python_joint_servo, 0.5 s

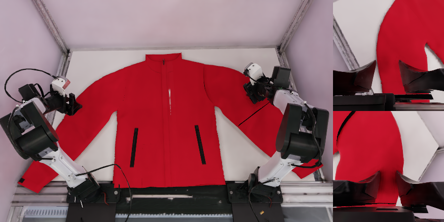R joints -14 97 56 -7 -27 -48, 421 -355 84, 69 29 -66, 59 -75 29, 45. L joints 35 105 61 -16 49 51, 383 444 67, 71 -43 -55, -50 -86 2, 67. Camera -170 -1 954, 49 3 -87, 0 -100 -3
right.servo_j([-0.237, 1.693, 0.985, -0.119, -0.468, -0.841])
right.gripper.move(0.045)
left.servo_j([0.614, 1.825, 1.057, -0.283, 0.861, 0.899])
left.gripper.move(0.067)

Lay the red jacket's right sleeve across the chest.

right.servo_j([-0.241, 1.695, 0.993, -0.124, -0.472, -0.821])
right.gripper.move(0.000)
left.gripper.move(0.068)
